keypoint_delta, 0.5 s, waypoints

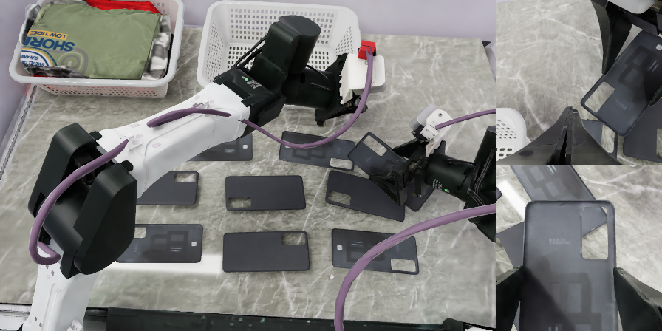R 266 608 318, -65 41 64, 68 -7 73, 76. L 196 505 372, 96 28 4, -3 25 -97, 1. Camera 702, 0 89 46, 100 0 0

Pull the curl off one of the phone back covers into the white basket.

R577511462580491605607486518 L459500546476519596461526586
